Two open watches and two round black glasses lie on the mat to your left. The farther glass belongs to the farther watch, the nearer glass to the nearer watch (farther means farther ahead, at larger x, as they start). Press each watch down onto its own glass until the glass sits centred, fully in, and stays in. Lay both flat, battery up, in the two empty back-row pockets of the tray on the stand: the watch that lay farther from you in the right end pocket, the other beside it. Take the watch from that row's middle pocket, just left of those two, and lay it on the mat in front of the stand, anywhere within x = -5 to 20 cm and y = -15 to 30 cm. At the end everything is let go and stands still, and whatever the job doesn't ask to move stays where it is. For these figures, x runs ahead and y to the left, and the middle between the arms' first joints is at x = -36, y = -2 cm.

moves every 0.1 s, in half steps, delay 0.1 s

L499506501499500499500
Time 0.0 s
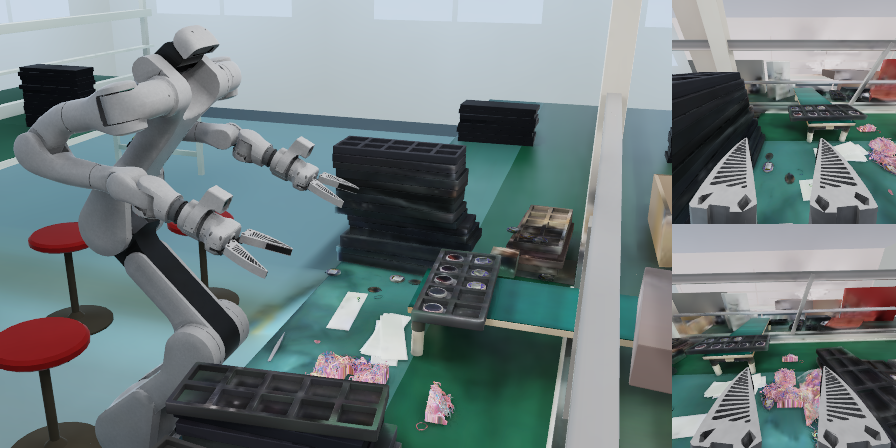C520 R468661620588536468465501406119e323613694 L511662740587538468466500406119e359608799

L497512505499498496500
L491538514500494503490
L486560520501492510490
L485568525504490513487
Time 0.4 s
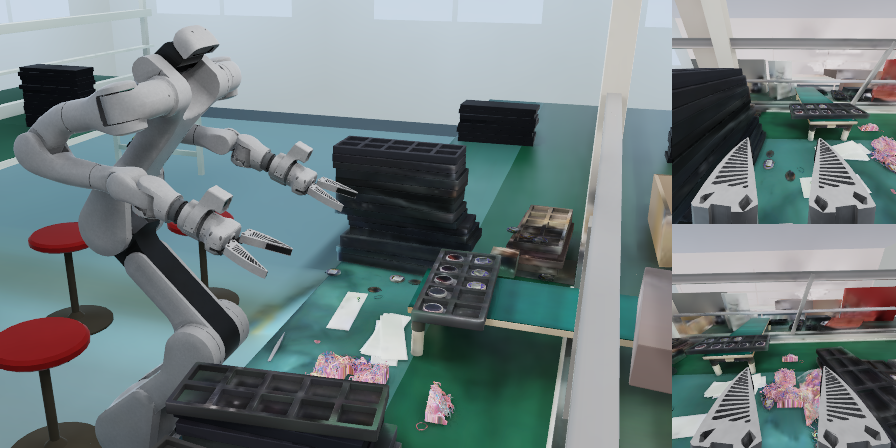C520 R468661620588536468465501406119e323613694 L509668742587539470468499405108e358608798

L485570525505490514492
L485568525503490516488
L485568525503490516491
L486570523503490516487e510520502
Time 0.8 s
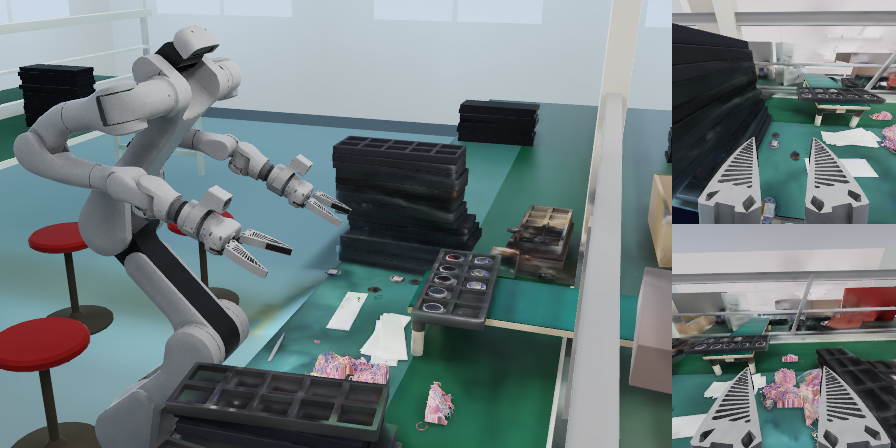C520 R468661620588536468465501406119e323613694 L506682747584549478475498403091e359610796

L486570523505490517492e513524502
L485568519503492519488
L485566519502490517492
L486568523503490516488
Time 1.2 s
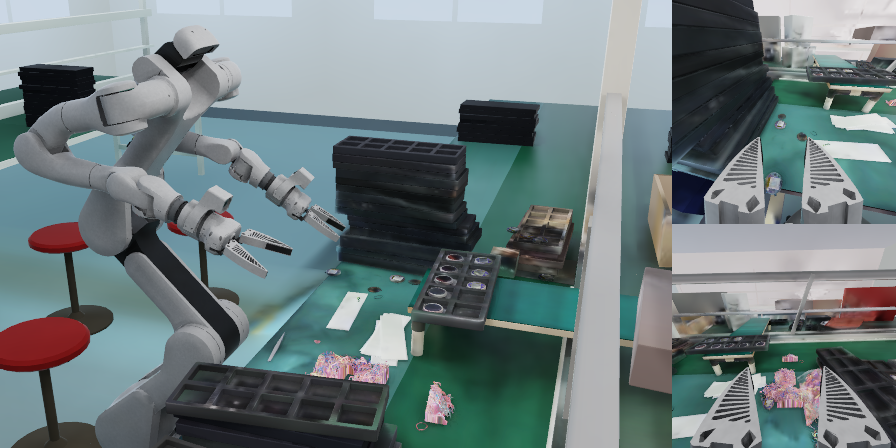C520 R468661620588536468465501406119e323613694 L503696752579559485482499402074e360615795

L483568520503490516492
L486564520502490514484
L488554516501492513488e517526504
L491542514502494511495e518520511
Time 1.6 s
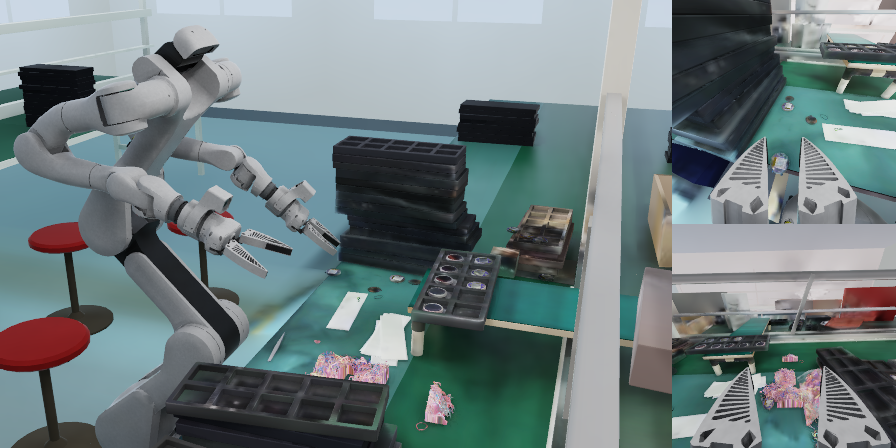C520 R468661620588536468465501406119e323613694 L499709756573568491489499401053e362620793

L495534510504496507500
L497530505
L497526503500498503500
L500518503
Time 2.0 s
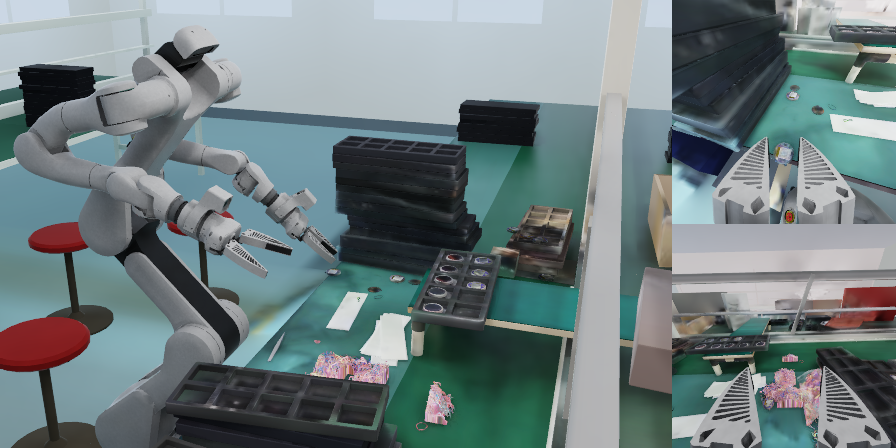C520 R468661620588536468465501406119e323613694 L498715758571570493491500400053e364623793

L500514503
L500512503500498503500e509506510
L501506501e509506513
L503506500
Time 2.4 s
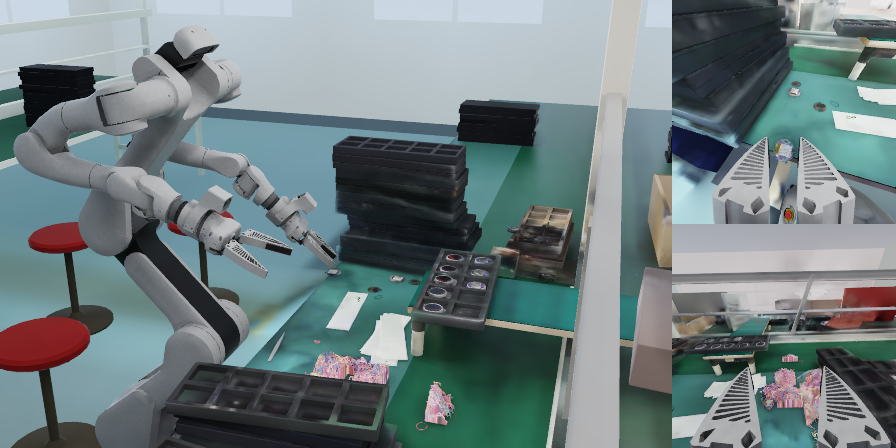C520 R468661620588536468465501406119e323613694 L498718758570572494492500400053e365624794

L500510500
L500512500
L503508500
L503504500
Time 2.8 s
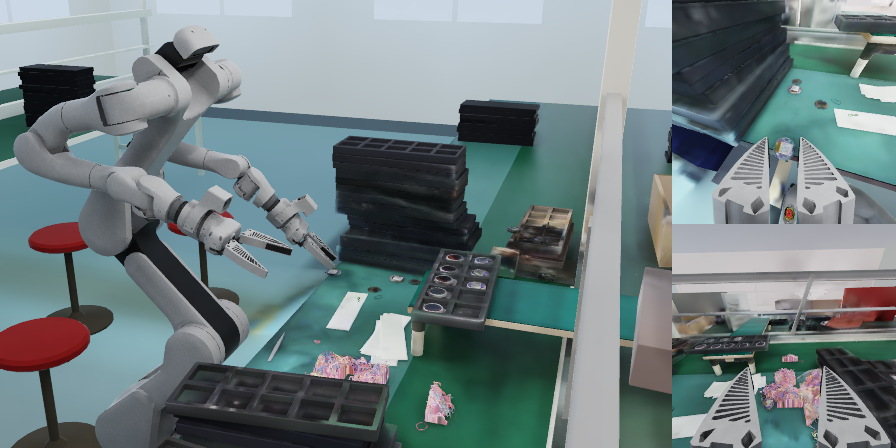C520 R468661620588536468465501406119e323613694 L498720758569572494492500400053e366624794

hold
hold
hold
L503506497
L504512496
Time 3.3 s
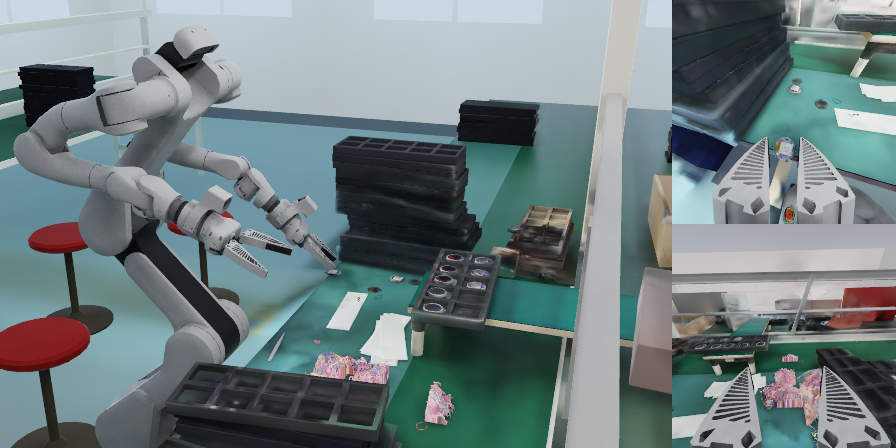C520 R468661620588536468465501406119e323613694 L498720758569572494492500400053e366625794

L503514497
L503512497
L501512499
L503510500
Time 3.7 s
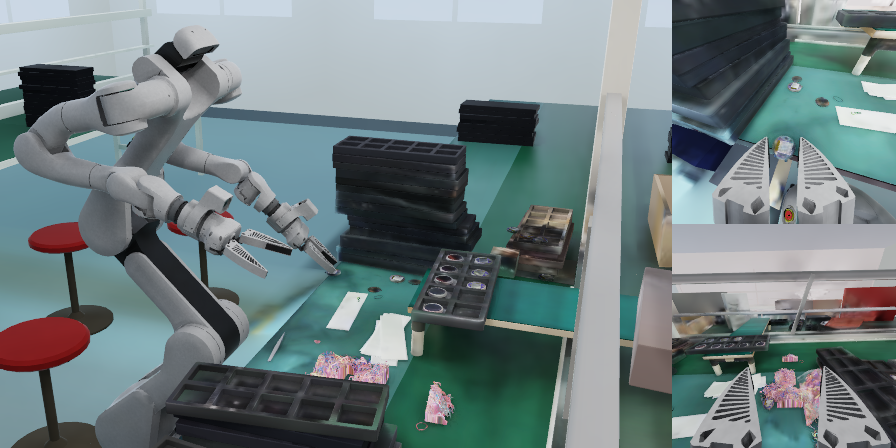C520 R468661620588536468465501406119e323613694 L498723758569572494492500400053e367626794

L503506500
L501506499
L501508499
L501508499
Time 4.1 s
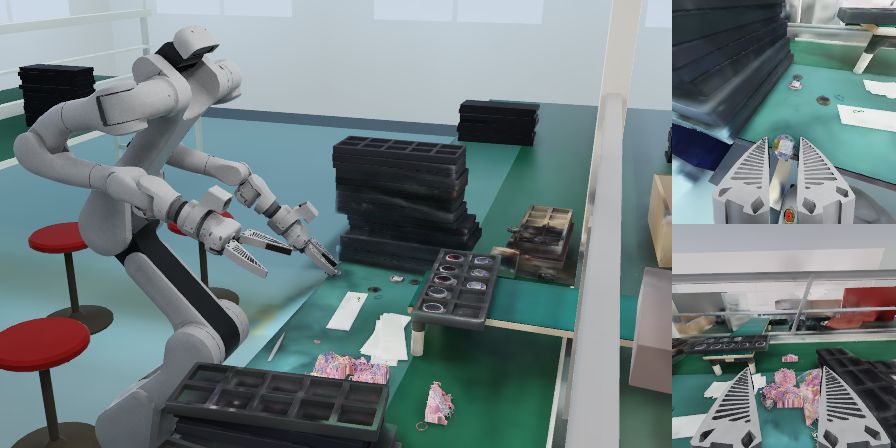C520 R468661620588536468465501406119e323613694 L498725758569572494492500400053e368627794

L501502499500502500494
L501500499500502500494
L501500501501500499488
L500500500500500500488
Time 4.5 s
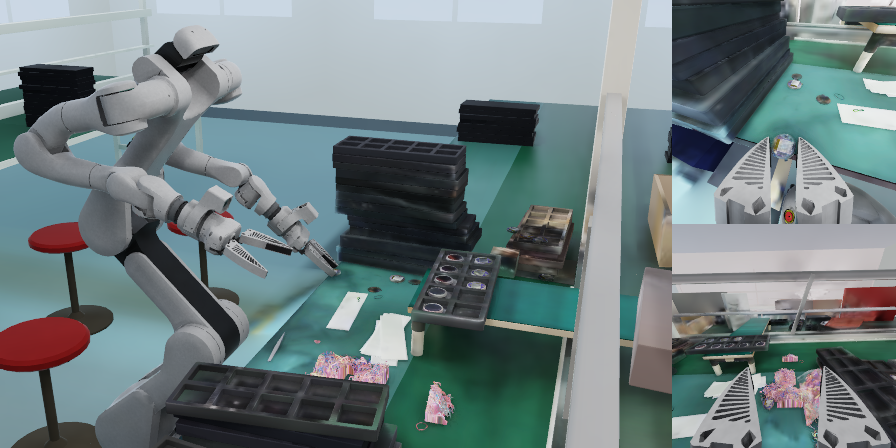C520 R468661620588536468465501406119e323613694 L499725758570572494491500400042e368627794

L500500500500500500488
L499500501500500500488
L500500500500500500494
L500500500500500500494
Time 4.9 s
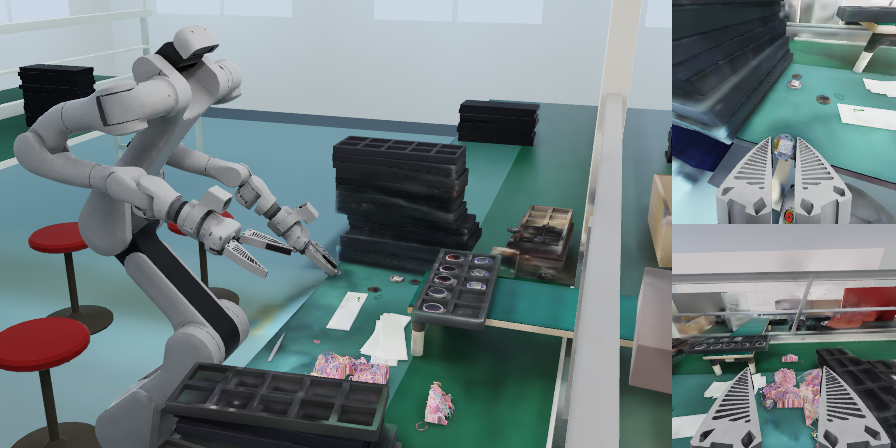C520 R468661620588536468465501406119e323613694 L499725758570572494491500400041e368627794

L500500500500500500494
L500500500500500500504
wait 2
L500488500
L500478500
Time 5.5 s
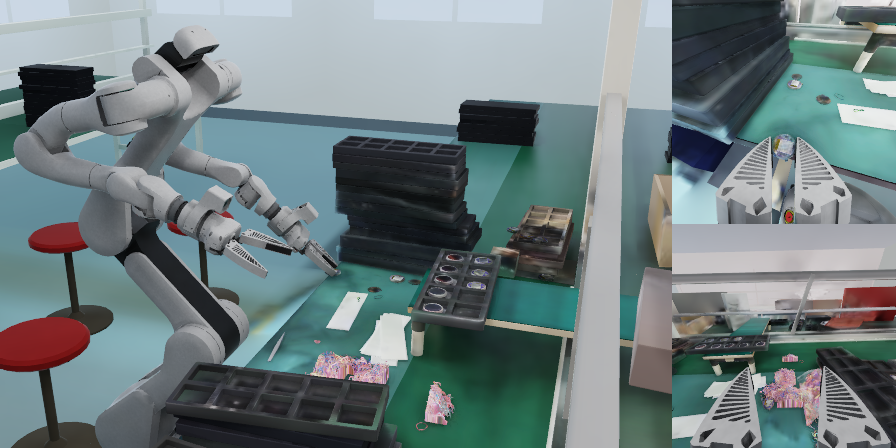C520 R468661620588536468465501406119e323613694 L499724757570571494491500400041e368627794

L508468490500502500500
L518462481500504500500
L534476466500506500500
L542494454500510500500
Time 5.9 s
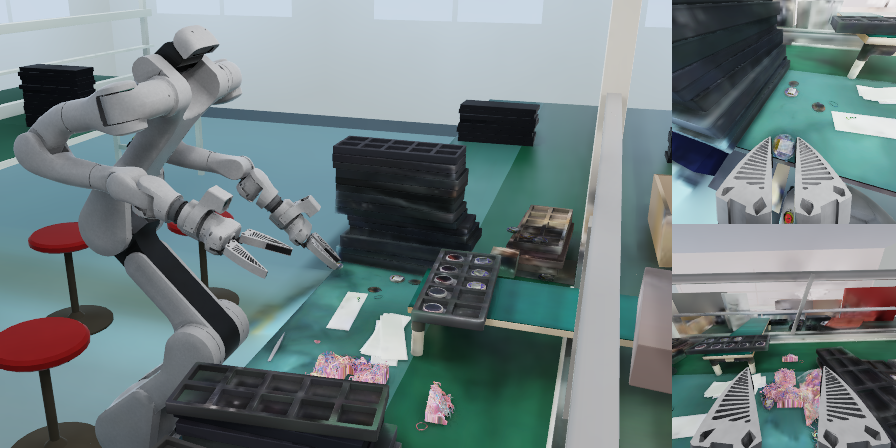C520 R468661620588536468465501406119e323613694 L502719754569572492489500401041e370629794

L549500450500510500500
L549502450500510500500
L549500453500510500500
L545500460501508499500
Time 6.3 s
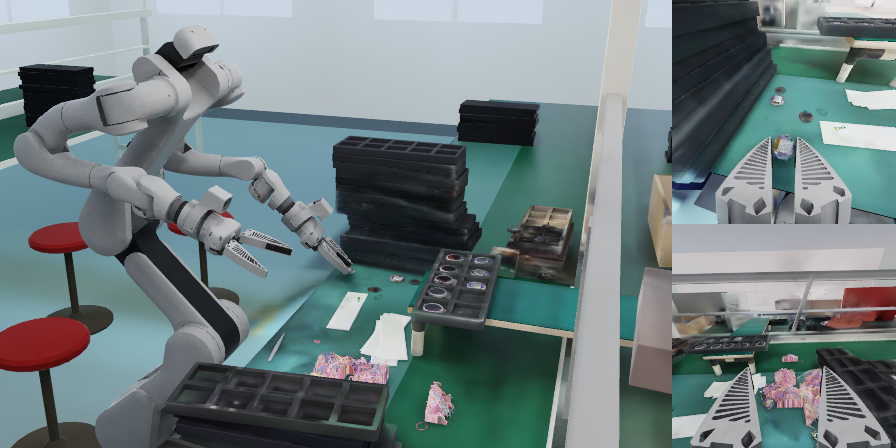C520 R468661620588536468465501406119e323613694 L510719745568572487483499402041e378637793

L531500472501506499500
L525502477500506500500
L522502480
L521502478500504500500
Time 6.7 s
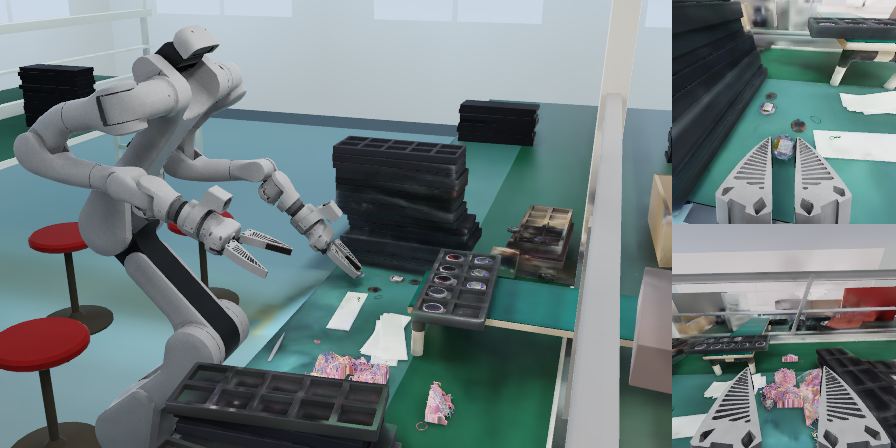C520 R468661620588536468465501406119e323613694 L517719739568572484478500402041e386644792

L518502481
L514502485500504500500
L508502490
L506502492
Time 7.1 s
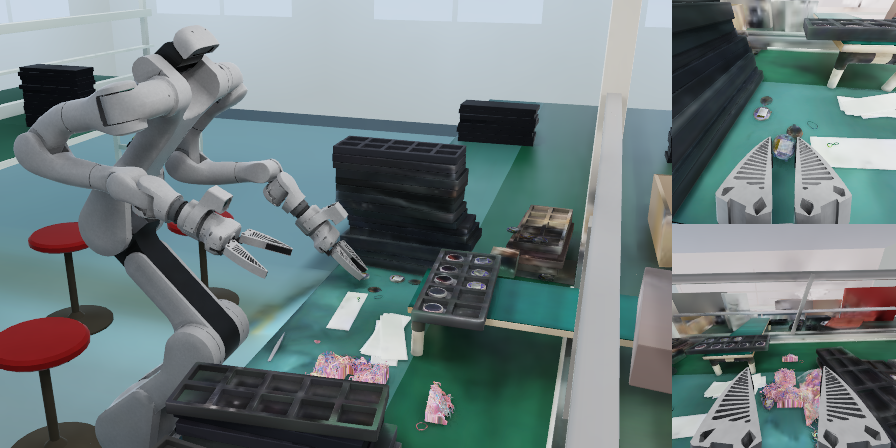C520 R468661620588536468465501406119e323613694 L520719736568571483476500403041e390646792

L506502492
L506502489500502500500
L506502489
L506502492500502500500
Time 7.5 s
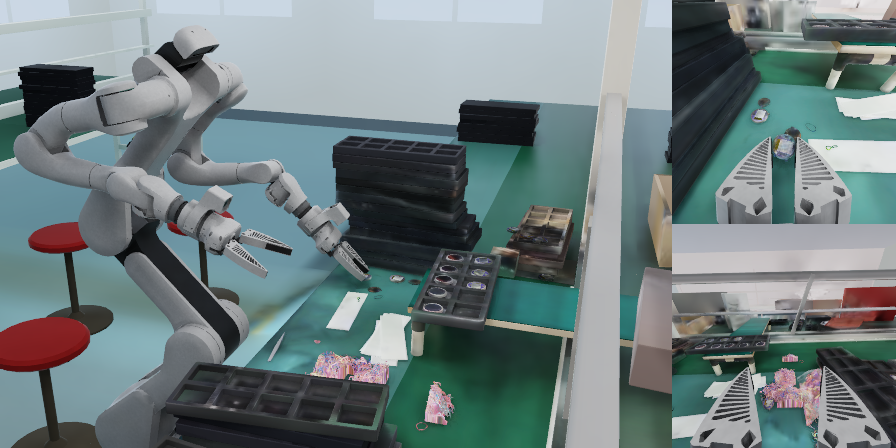C520 R468661620588536468465501406119e323613694 L521719734568571482475499403041e391647791

L504502496
hold
hold
hold
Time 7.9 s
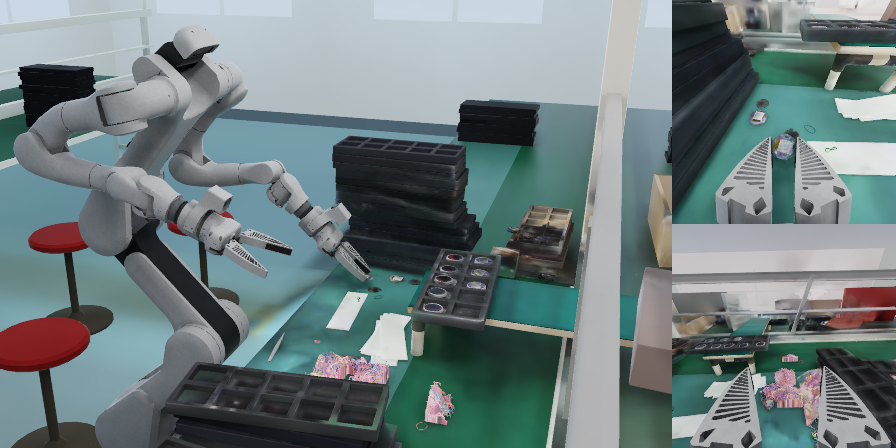C520 R468661620588536468465501406119e323613694 L522719734568571482475500403041e393648791

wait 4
L508500490
L517500482
L527502476
L529504479
L526504482
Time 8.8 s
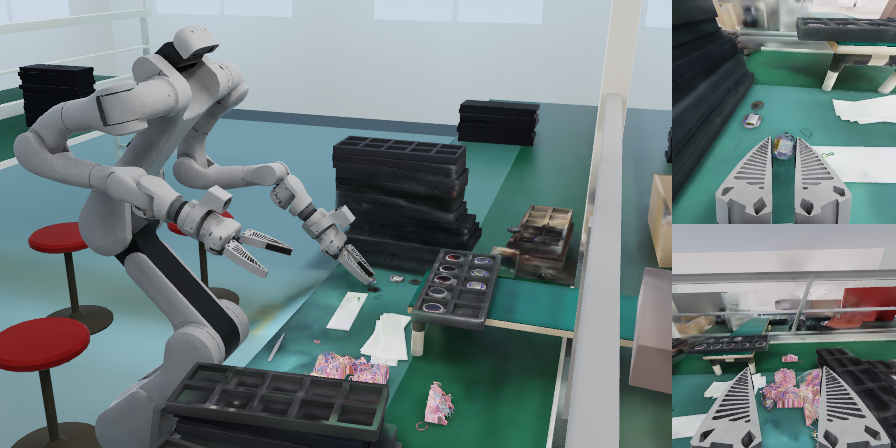C520 R468661620588536468465501406119e323613694 L526720729567572481474499403041e397651789

L519502488
L510508496
L504514502
L503512503
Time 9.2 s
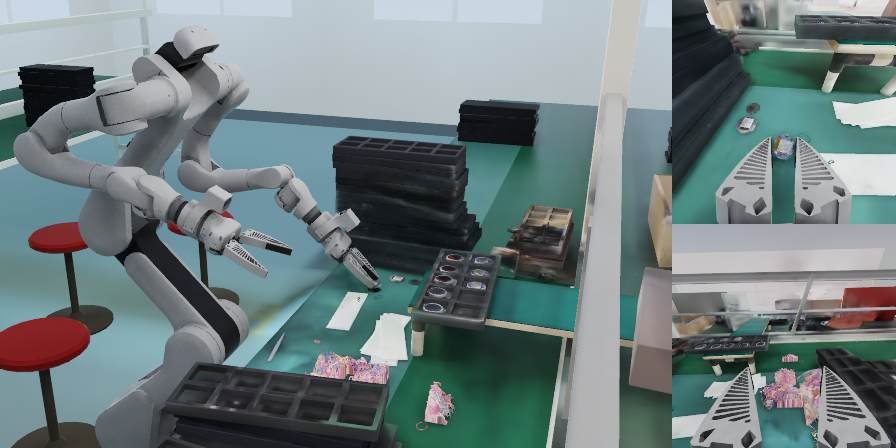C520 R468661620588536468465501406119e323613694 L527722728567572481474499403041e400652787

L504510502
L503508500
L503508500
L501508501
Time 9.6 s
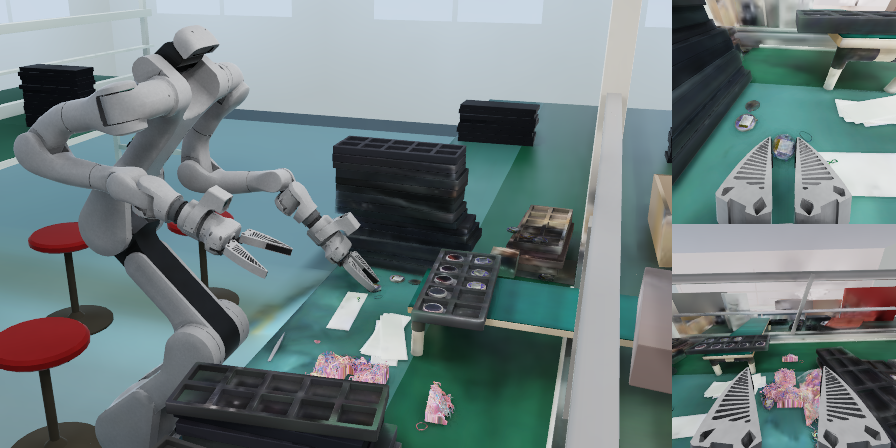C520 R468661620588536468465501406119e323613694 L528724728567572482475499403041e400652787

L501506501
hold
hold
hold
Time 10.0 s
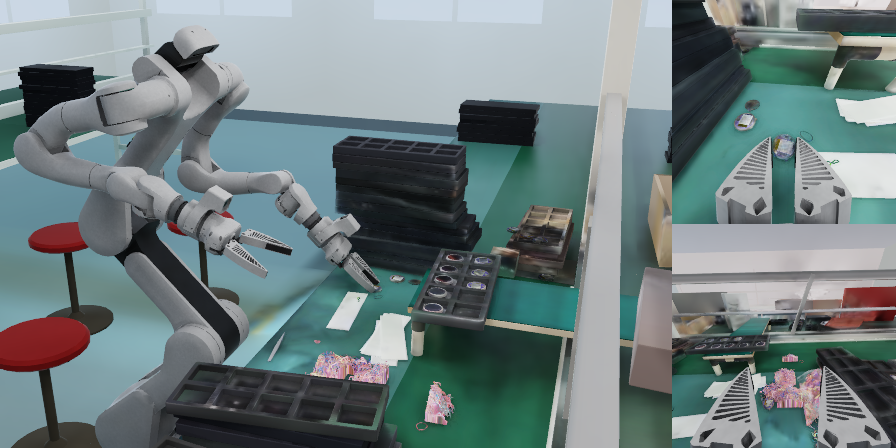C520 R468661620588536468465501406119e323613694 L528725728568571482475499403041e400652787

hold
L500488500
L500474500
L511448482501506499500
L522428464500508497500
L540420437499514496500
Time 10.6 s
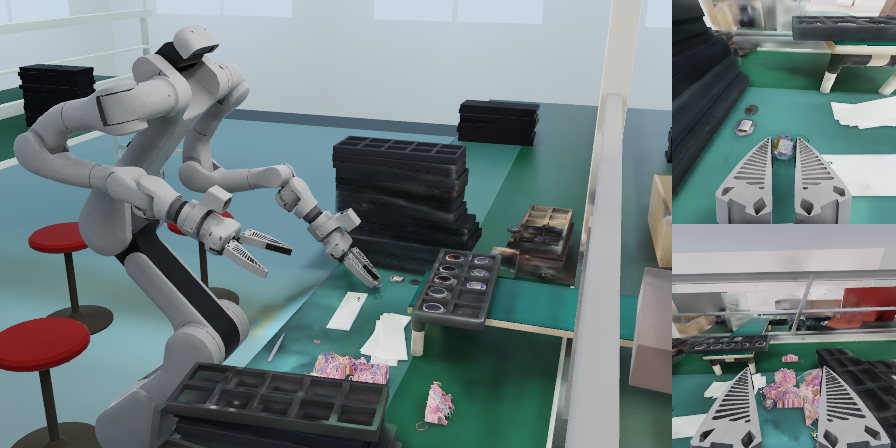C520 R468661620588536468465501406119e323613694 L529717725567571480471500404041e405654786

L550424421497518497500
L554424411496520496500
L554422411496520493500
L553424409497520494500
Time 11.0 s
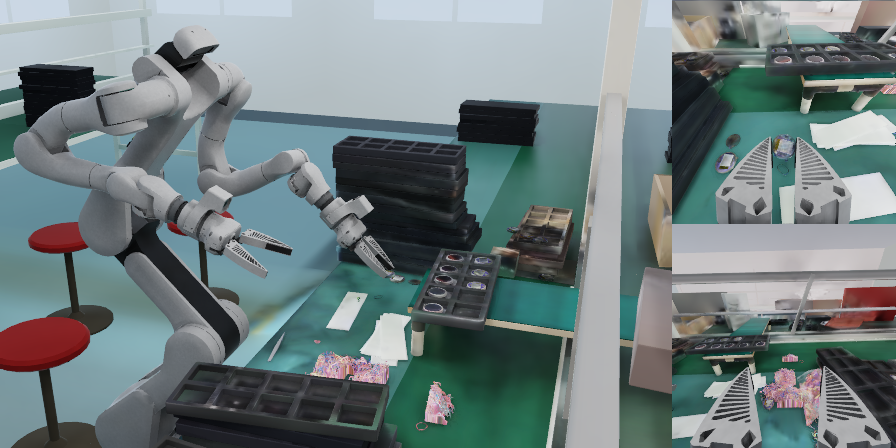C520 R468661620588536468465501406119e323613694 L538703708565569470459500409041e421658782

L553426412497520494500
L553426415496520496500
L551428419499520496500e651460539
L554438438502516496500e641456529
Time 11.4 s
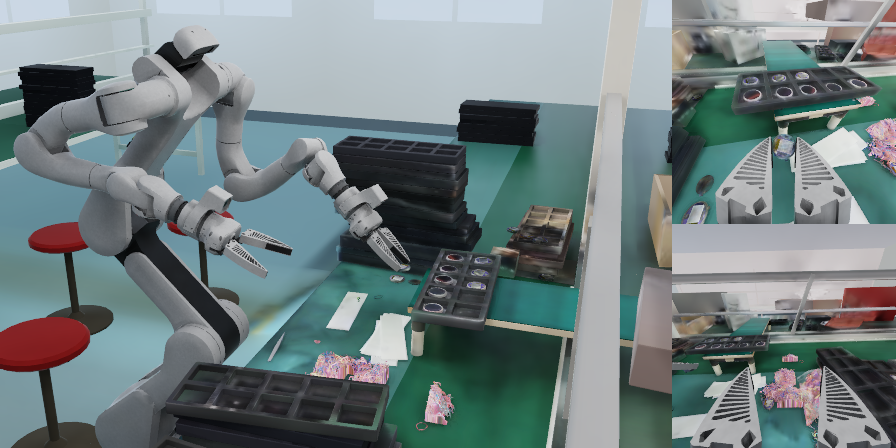C520 R468661620588536468465501406119e323613694 L545691691562567459447497415041e442656780

L557440441503514495500e626456508
L545458473502506493500
L533466468499504496500
L530470449499508499500
